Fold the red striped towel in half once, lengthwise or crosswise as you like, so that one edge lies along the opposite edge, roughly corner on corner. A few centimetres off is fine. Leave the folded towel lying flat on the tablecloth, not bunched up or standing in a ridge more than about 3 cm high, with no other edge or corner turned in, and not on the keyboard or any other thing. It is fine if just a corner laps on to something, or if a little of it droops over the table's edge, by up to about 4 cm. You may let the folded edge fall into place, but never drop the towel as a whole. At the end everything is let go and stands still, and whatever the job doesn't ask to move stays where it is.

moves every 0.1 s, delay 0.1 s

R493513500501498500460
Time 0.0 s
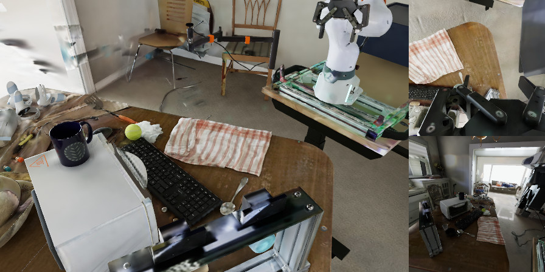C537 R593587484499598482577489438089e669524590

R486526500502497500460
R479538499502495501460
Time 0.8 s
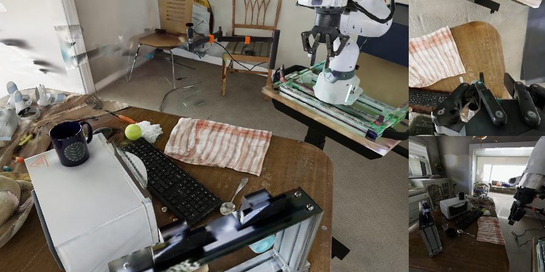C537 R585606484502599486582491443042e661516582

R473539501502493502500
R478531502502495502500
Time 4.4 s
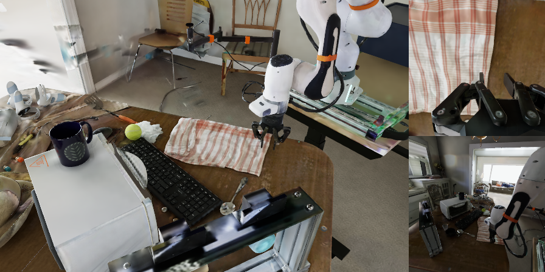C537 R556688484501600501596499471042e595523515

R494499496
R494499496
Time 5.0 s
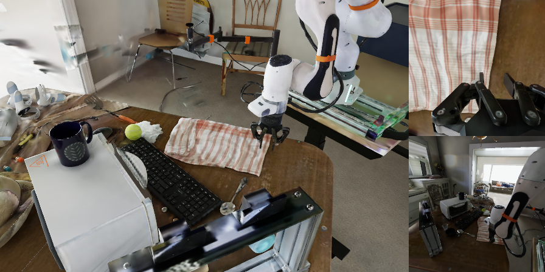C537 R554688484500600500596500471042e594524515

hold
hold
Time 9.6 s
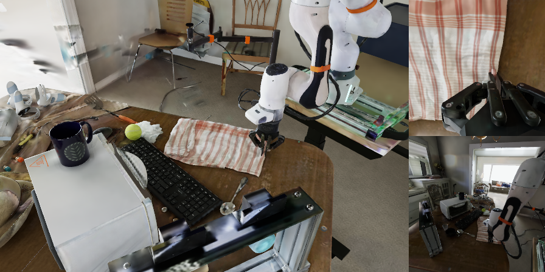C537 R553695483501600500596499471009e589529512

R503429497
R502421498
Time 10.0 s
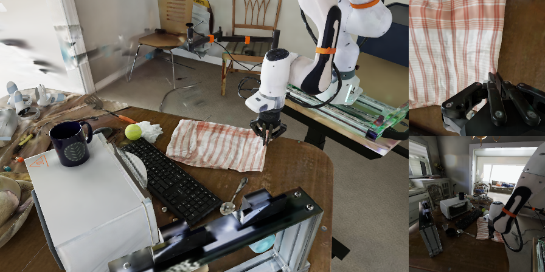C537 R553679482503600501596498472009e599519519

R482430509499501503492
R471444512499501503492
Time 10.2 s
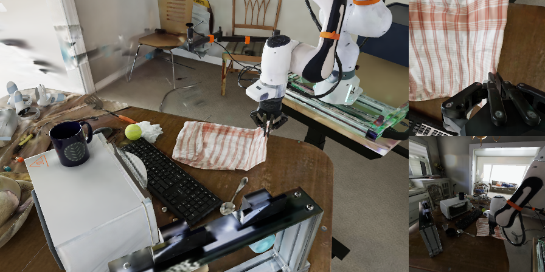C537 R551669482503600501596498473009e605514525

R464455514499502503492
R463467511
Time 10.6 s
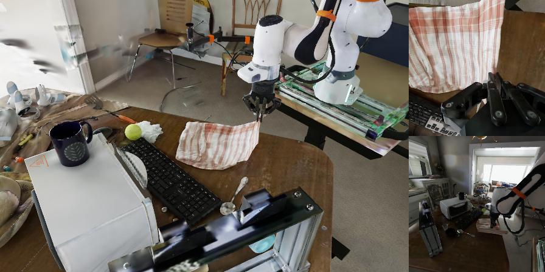C537 R543657486502600500595498470009e610510533

R455482510
R451486511
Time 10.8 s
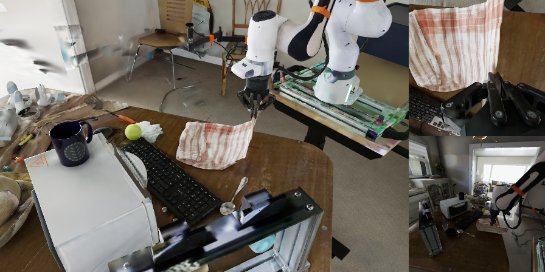C537 R538655488502600500595498470009e610510534

R448491511
R452494509
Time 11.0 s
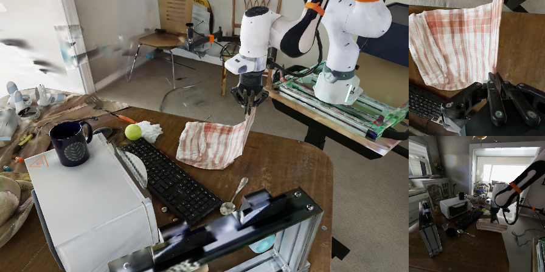C537 R533653490501600500595499470009e608510534

R449499509
R447502508
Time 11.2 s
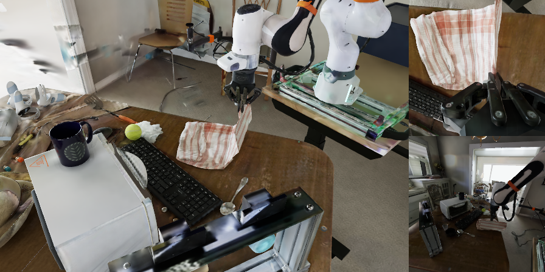C537 R527652492501600500596499471009e606511533

R451503507
R449507507
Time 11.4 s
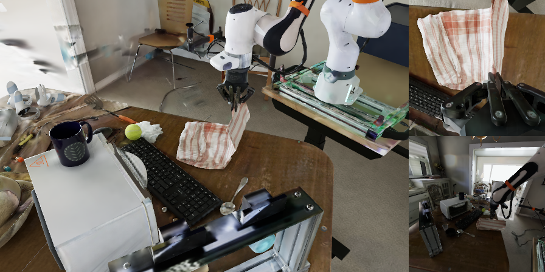C537 R521652494501600501596499471009e603512532

R447510508
R451511507
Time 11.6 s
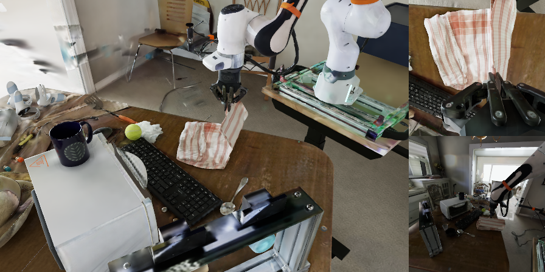C537 R515653496501600501596499471009e600514531

R450515508
R449518508
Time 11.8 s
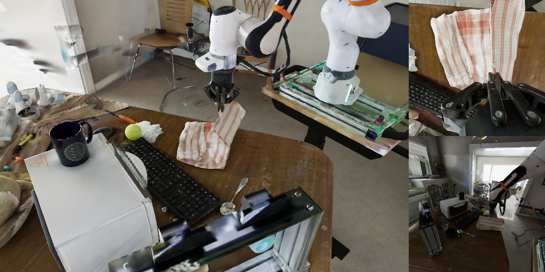C537 R509655497501600501596499471009e596517529

R453518506
R453522506
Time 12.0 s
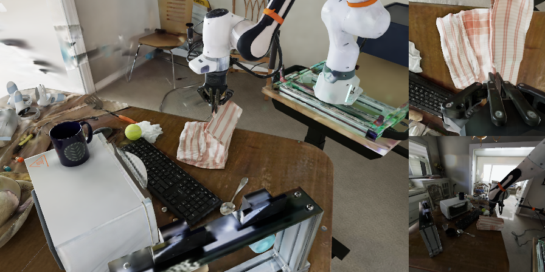C537 R504658499501600501596499471009e592520528

R453526506
R458524504
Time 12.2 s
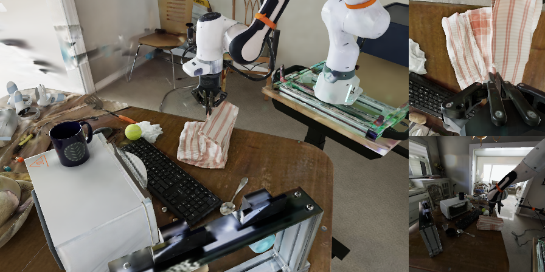C537 R499661501501600501596499471009e587523526

R458529504
R459532503
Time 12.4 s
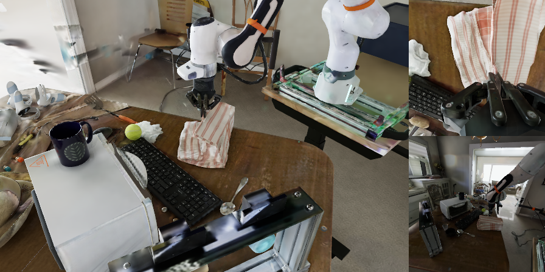C537 R494665502501600502596499471009e583527525

R462530502
R464534501
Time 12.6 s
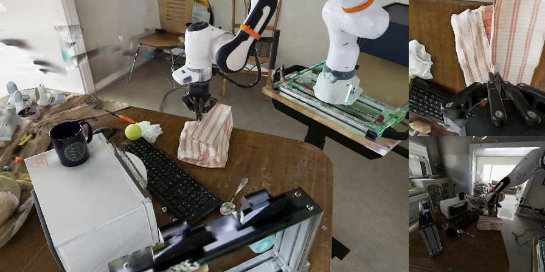C537 R490670503502600502596499471009e579531524

R466534500
R468533499498499502492
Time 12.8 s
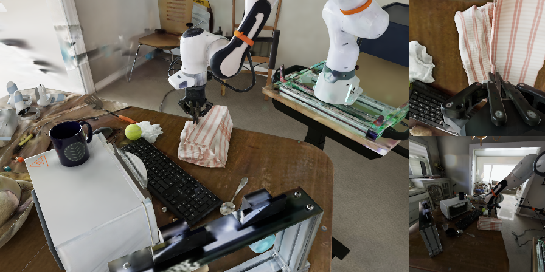C537 R487675504503600502596498471009e575535523

R472524498498499503492
R474521497498499503492
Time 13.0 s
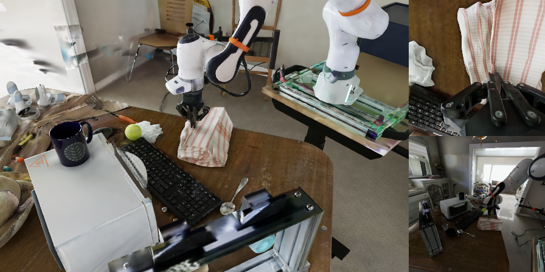C537 R485680505503600502596497471009e572539523

R477517497497500504492
R479515496497500504492
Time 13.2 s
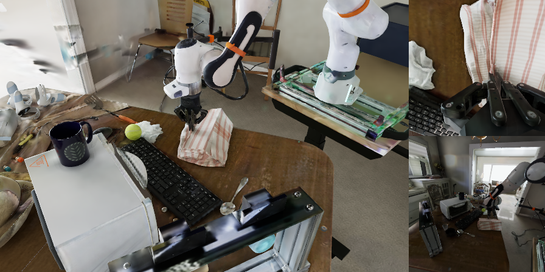C537 R484683506504600503596497472009e570542522

R480513497497500504492
R481512497497500504492
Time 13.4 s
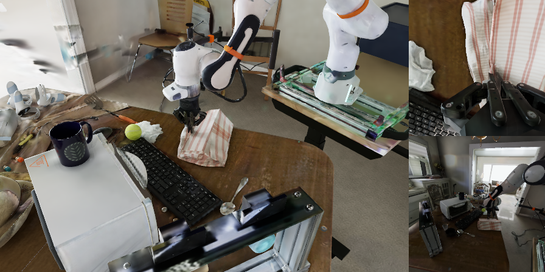C537 R483685506504600503596497471009e569544522

R482508496497500504492
R483508496497500504492
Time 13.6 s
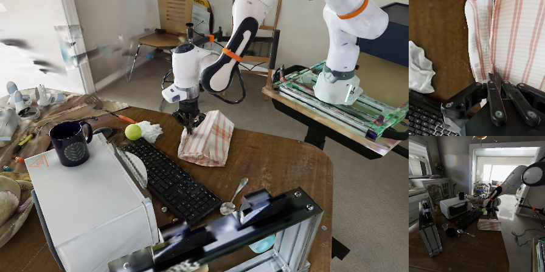C537 R482687506504600503596497471009e568546522

R484508496497500504492
R484508496497500504492
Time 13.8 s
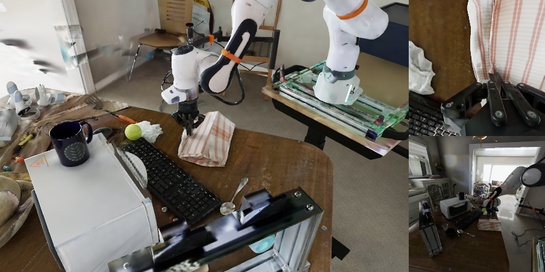C537 R481688506504600503596497471009e567547522

R484508496497500504492
R485505496497500504492
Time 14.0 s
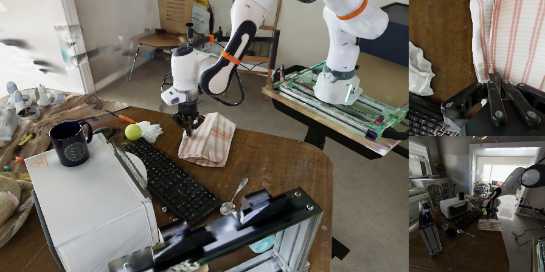C537 R481690506504600503596497472009e567548522

R485502496497500504492
R486500496497500504492
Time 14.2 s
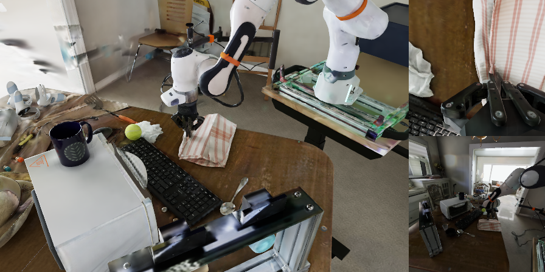C537 R481691506504600503596497472009e566549522

R486499496497500504492
R487499496497500504492
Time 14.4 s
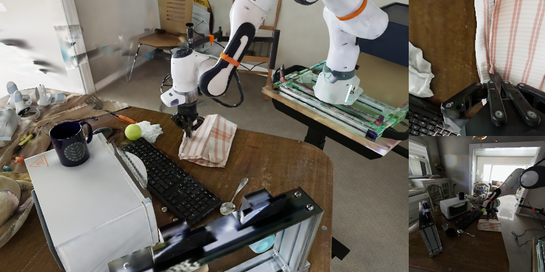C537 R480691506504600503596497472009e566549522

R489499497497500503492
R493500498498500502492
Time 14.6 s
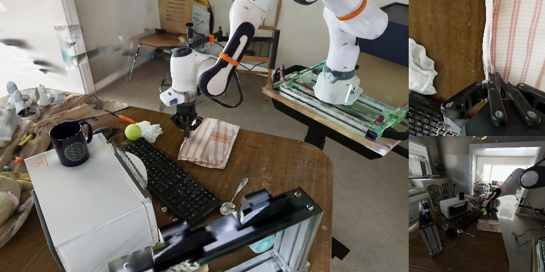C537 R479691505502600502596498472009e566549522

R496501499
R498501499
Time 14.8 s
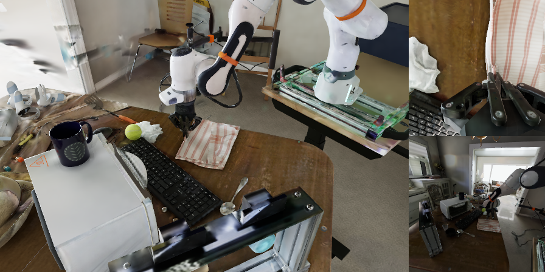C537 R478690505501600500596499472009e565549523

hold
hold
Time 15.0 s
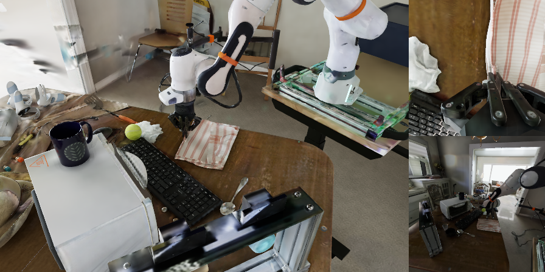C537 R477691505501600500596499472009e565550523

hold
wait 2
R501499500500500500540
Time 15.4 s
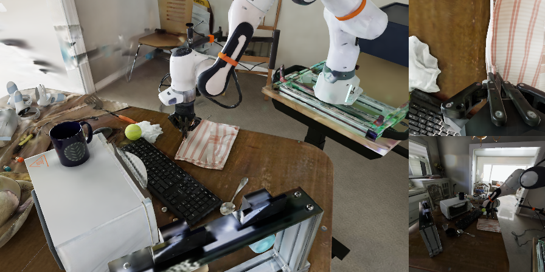C537 R477691505501600500596499472009e565550523

R501498500500500500540
R501494500500500500540
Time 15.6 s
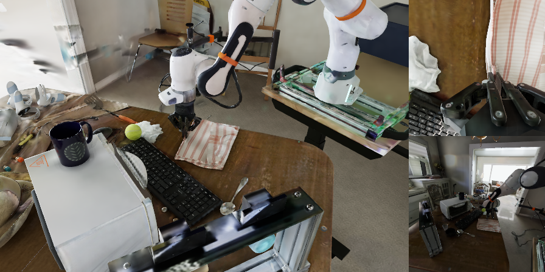C537 R477691505501600500596499472015e565550523

R501490500500500500540
R501473500500500500540
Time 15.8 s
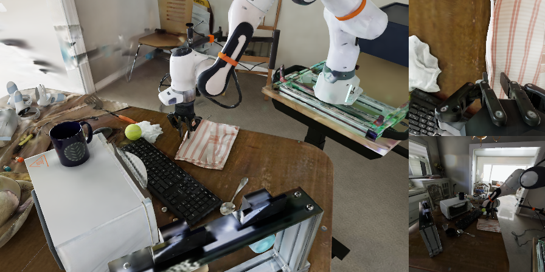C537 R477691505500600500596500472035e565550523

R502457501500500500540
R504435501501500499540
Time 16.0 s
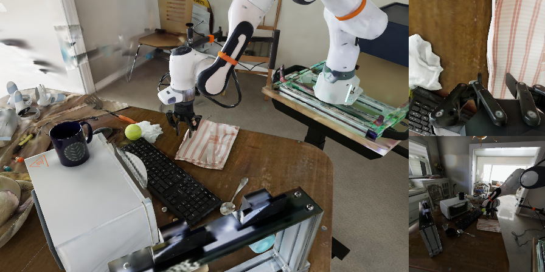C537 R476689504499600499596500472054e565549523

R509421504501500498530
R514412506502500497521
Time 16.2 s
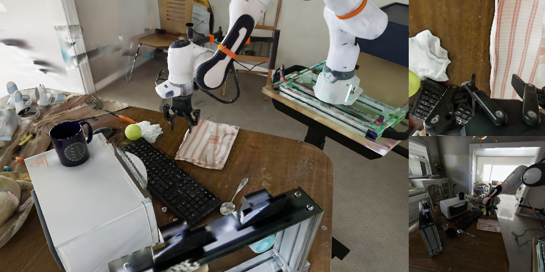C537 R474681503498600498596501472073e567545524

R517410509503500497511
R520436510503501497500
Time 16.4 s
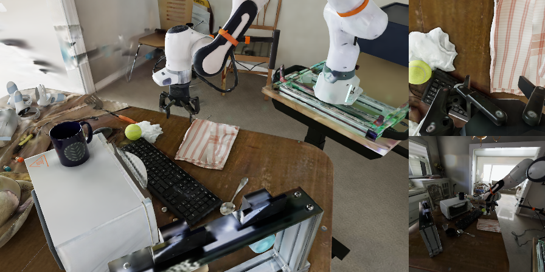C537 R472668502498600497596501472089e571539526

R521463511503501497500
R521487511504502497500
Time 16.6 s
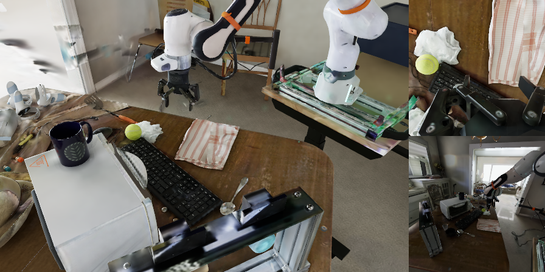C537 R472657502498600497596501473089e575534527

R519500511504502497500
R516502510504502498500
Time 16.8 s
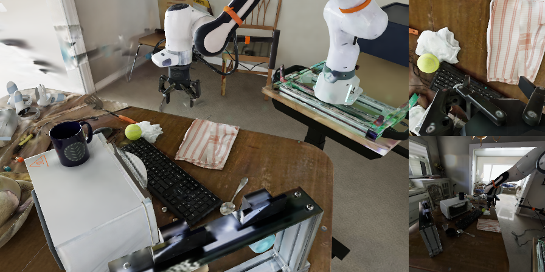C537 R474655502499600496596500473089e576532528

R513500509504502498500
R510497507503502499500
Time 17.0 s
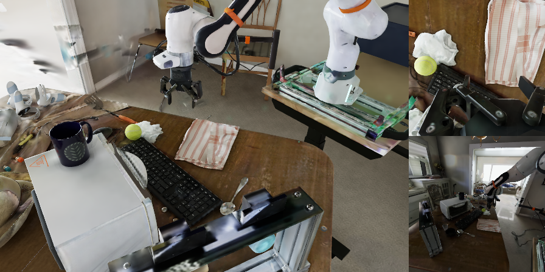C537 R475657503500600498596500473089e576532528

R507495504
R505494502
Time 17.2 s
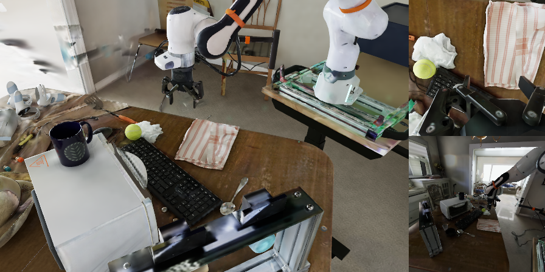C537 R476657504500600500596500472089e577531527

R503495501
R501498501
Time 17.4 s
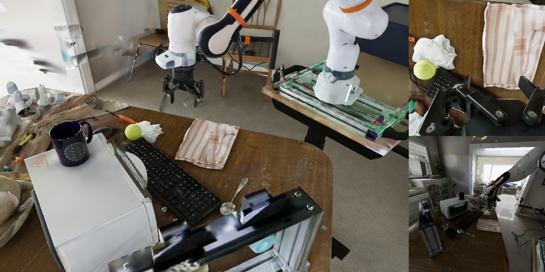C537 R477656505500600500596500471089e578531528

hold
R499502500
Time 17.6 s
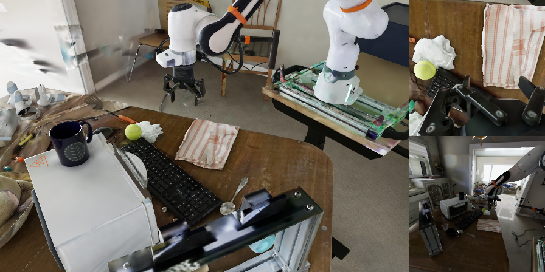C537 R478655505500600500596500471089e578530528

R499502500
R498502499
R498502499
R498502499
R498502499
R498502499
R498502499
R498502499
R498502499
R498501499
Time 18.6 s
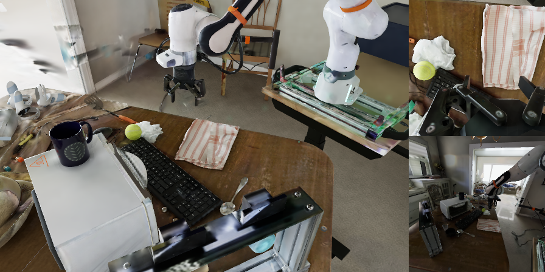C537 R478655505501600500596499471089e578530528

R498500499
R497500499
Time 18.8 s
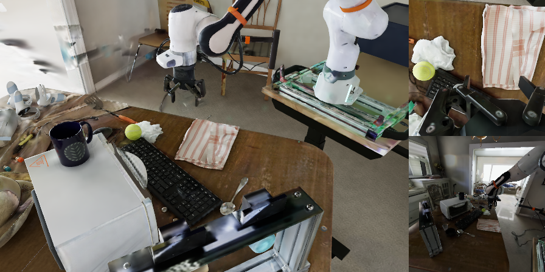C537 R478656505501600500596499471089e578530528

R497499499
R497500499
R498500499
hold
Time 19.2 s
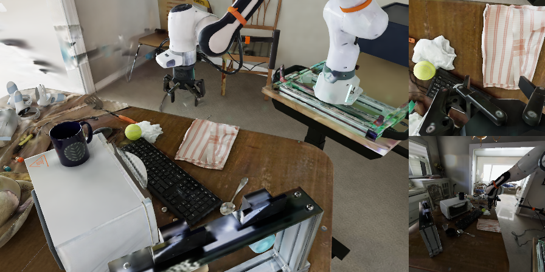C537 R477655505500600500596500471089e578530528

hold
hold
